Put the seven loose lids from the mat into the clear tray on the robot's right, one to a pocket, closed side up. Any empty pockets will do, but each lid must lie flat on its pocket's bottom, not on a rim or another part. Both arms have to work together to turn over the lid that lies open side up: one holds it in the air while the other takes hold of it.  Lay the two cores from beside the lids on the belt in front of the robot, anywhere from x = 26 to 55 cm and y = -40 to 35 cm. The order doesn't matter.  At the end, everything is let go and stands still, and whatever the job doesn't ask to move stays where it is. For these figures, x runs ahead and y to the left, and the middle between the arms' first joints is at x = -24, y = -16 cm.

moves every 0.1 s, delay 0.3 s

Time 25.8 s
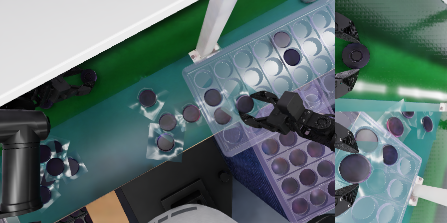C586 R560687269452580536560500580063e626566206 L426693296542582540569500428053e417618189

hold
hold
hold
hold
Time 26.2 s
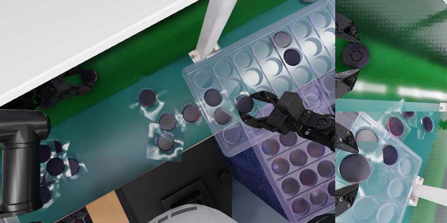C586 R560687269452580536560500580063e626566206 L426693296542582540569500427053e417618189

R500504500 L500504500
R500509500 L500508500
R502507499499500499490 L501509500
R502503499 L503507501
R501502501496500494490 L503503501
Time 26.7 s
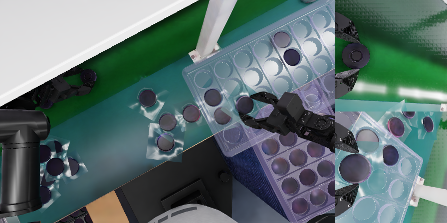C586 R560688268452580536560500580063e626566206 L425694296541582540569500428053e417618189

R500503501493500490490 L503500501
R498502501493499490490 L503499501e494496501
R498502502493499490490 L503500501e494495501
R498501502496499494490 L498501499
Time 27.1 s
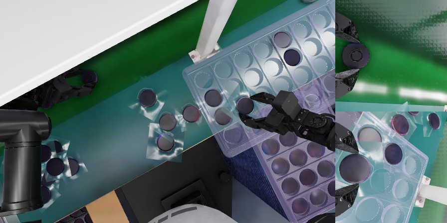C586 R561690268457584533561500579063e626567209 L425696296541582540569500428053e417618190

R497499502
hold
hold
hold
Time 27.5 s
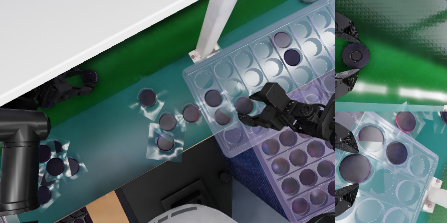C586 R561691268467591526560500580063e626567216 L425696296542582540569500428053e416617190

hold
R499499501500500500514 L499499500500501500514
R500499501500500500512 L499499500500501500512
R500489501500500501509 L499490500500500500508
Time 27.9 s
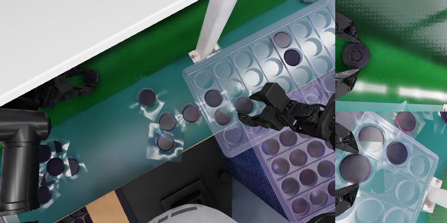C586 R561691268467591526560500580063e626566216 L426696296542582540569500427053e416617190

R500480501 L500481499
R482479502 L503477485501504500500
R462480503 L505479470501507499500
R439482506501500501500 L506485452500510498507
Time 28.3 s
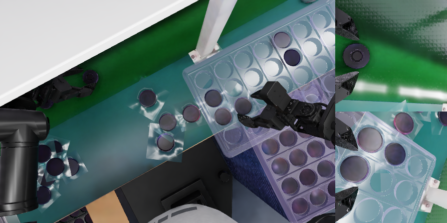C586 R560690268466591525560500580073e626566215 L426695296542582539569500427063e415617190

R429487508501501501500 L508486444501512498507
R424493505500500501500 L508489440502512499510
R433497504 L509491439501513498506
R464502501500499498500 L505496463500508499500
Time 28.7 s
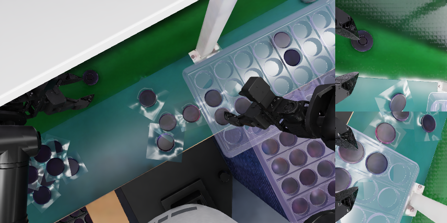C586 R548682269468591526563500578073e625568221 L428686285547581536562499421065e409618179

R462506498500499497500 L503496464501507500500
R443505499499501498500 L509491451502510498500
R426504501499499500500 L507492442500511498500
R427508501499500500500 L506491447500511499500
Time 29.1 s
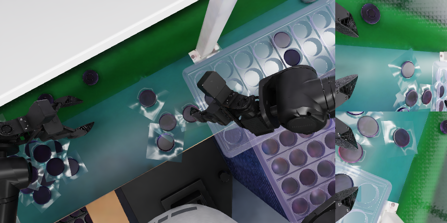C586 R521679273466590528564500577073e606562261 L430683263554579529549499413074e402618160

R434515503500501501500 L504493464501508499500
R440521502 L502496477500504500500e499494482
R463521501 L501498489e502500491
R476514500500501500500 L501499497
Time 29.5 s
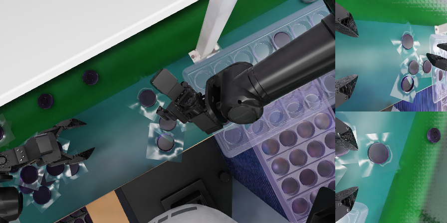C586 R492682275468591528566500575073e572564282 L434678242560577521534500406074e397612144

R491508500
R496502499
hold
hold
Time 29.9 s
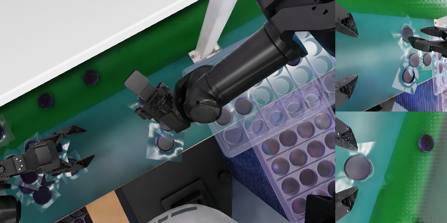C586 R477689275468591528567500574073e557571284 L434678238561577520532500405074e397611140

hold
R501511501
R501522501
R502522499
R502517499
R501508500500500500478
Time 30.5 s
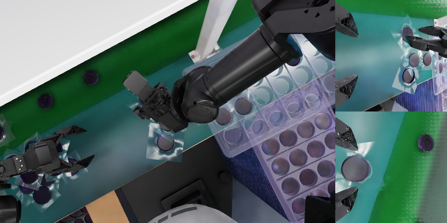C586 R476690276468590529567500574073e555572284 L434678238561577520531500405074e397611140

R501502499500500500478
R501500499500500500484
R501500499500500500490
R501501500500500500490
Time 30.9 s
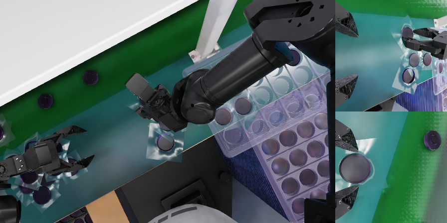C586 R477697276469591528567500574069e554576283 L434678238561577520531500405074e397611140

R501501500500499500490
R501487500
R501473500
R515470504
R532474507501500501490
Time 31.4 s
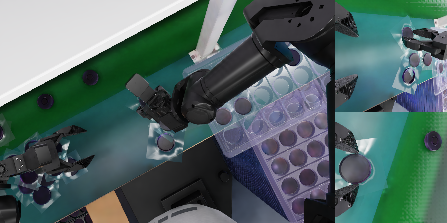C586 R477697276468590528567500574063e554576283 L434678238561577520531500405074e397611140

R553484509502499502490
R560490508503498504490
R567497508503499503490
R565499507503499503490
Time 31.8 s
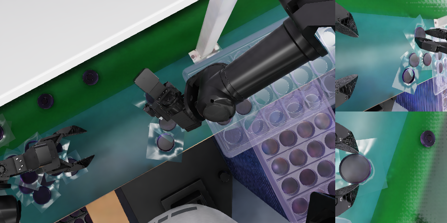C586 R486686277467590529566500575063e567568282 L434678238561577520531500405074e397611140

R565499509503499503490e577498448
R565499509502500504490e581506426
R564501511503501504490
R562503512504500505490
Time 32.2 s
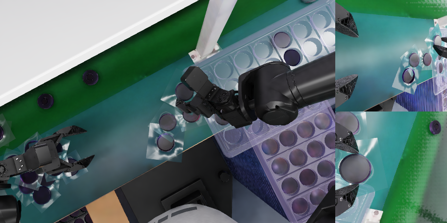C586 R509684280461587532563500577063e592564273 L434678238561577520531500405074e397611140

R556504515504502505490
R557507514503502503490
R541508507
R529508504501501500490
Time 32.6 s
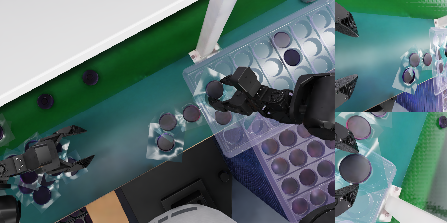C586 R537685282454582534560501580063e622571233 L434678238561577520531500405074e397611140

R511502502
R506502500
hold
hold
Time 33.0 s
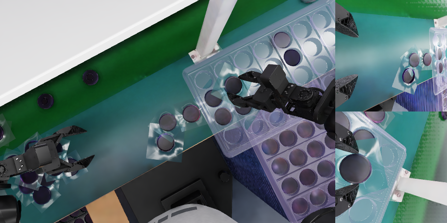C586 R551687285452580536560500580063e625571221 L434678238561577520531500405074e397611140

hold
R501504499
R501508498
R502508497499499499490
R503504498499499498490
R502502500496500494490
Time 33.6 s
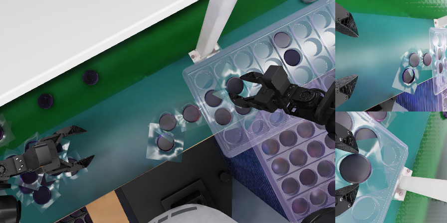C586 R552689285452580537561500579063e625571221 L434678238561577520531500405074e397611140

R500502500493500490490
R499503501493499490490
R498503501493499490490
R498501501496499494490
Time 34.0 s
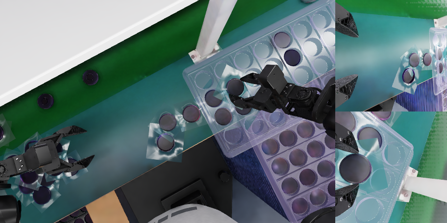C586 R553691284457584533561500579063e624571224 L434678238561577520531500405074e397611140

R498499502
hold
hold
R499499501500500500514
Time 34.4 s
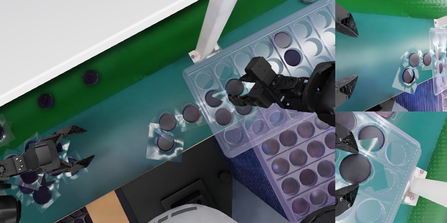C586 R553692284466591525560500580063e622570233 L434678238561577520531500405074e397611140

R499499501500500500512
R499489501500500500509
R499480500
R483477493501503501500
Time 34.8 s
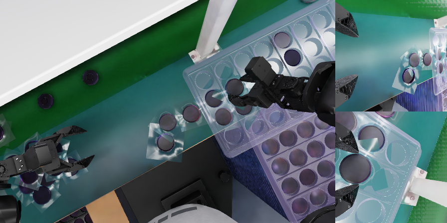C586 R553692284466591525560500580064e622570233 L434678238561577520531500405074e397611140

R468478484501506501500
R449483473500508501500
R441489468500509500500
R440494467499504502500
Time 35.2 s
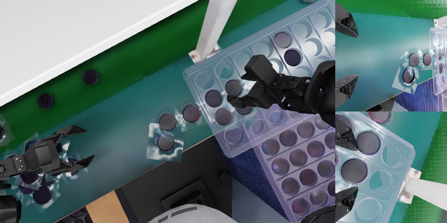C586 R550685282468591527563499578073e622569232 L434678238561577520531500405074e397611140

R466501474498502500500e457474573
R470505470498505497500
R453508464498508498500
R439513452497506499500
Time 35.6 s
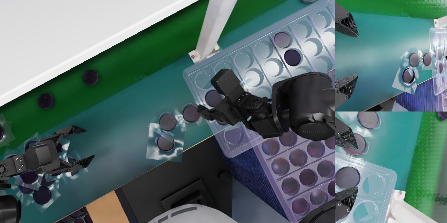C586 R527679274468589532572501570073e615567249 L434678238561577520531500405074e397611140

R446520456497506499500
R451524463497506500500
R467521475498505500500
R480515483e478527495
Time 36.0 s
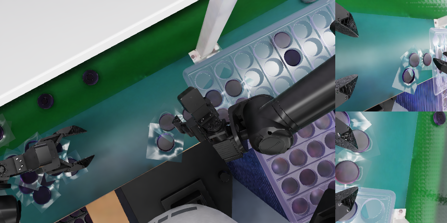C586 R507682263475590536580498559073e582571277 L434678238561577520531500405074e397611140

R493508493e494513496
R498503497
hold
hold
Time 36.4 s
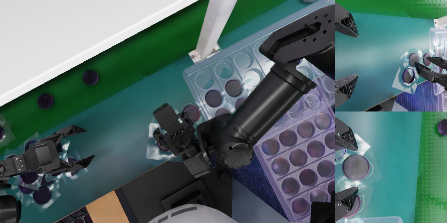C586 R495689254477591535583500555073e565585279 L434678238561577520531500405074e397611140

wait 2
R501511500
R501521500
R502520500
R502515499
R501507499500501500479
